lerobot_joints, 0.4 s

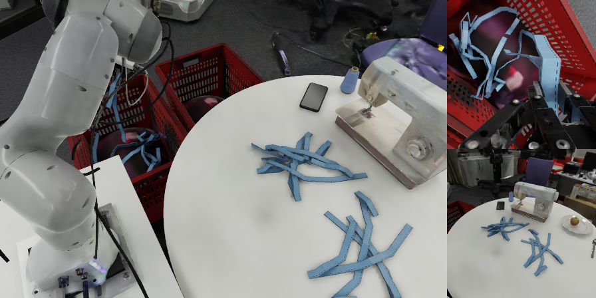R joints 28 50 38 -95 -12 131 14, 258 611 86, -35 10 -93, -72 61 33, 21. Camera 144 -432 843, 31 55 -77, 87 -49 0
{"j1.pos": 28.4, "j2.pos": 50.4, "j3.pos": 38.5, "j4.pos": -94.6, "j5.pos": -12.2, "j6.pos": 130.7, "j7.pos": 14.3, "grip.pos": 24}

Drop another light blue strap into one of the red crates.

{"j1.pos": 29.6, "j2.pos": 51.0, "j3.pos": 37.6, "j4.pos": -93.6, "j5.pos": -13.0, "j6.pos": 130.8, "j7.pos": 15.2, "grip.pos": 57}
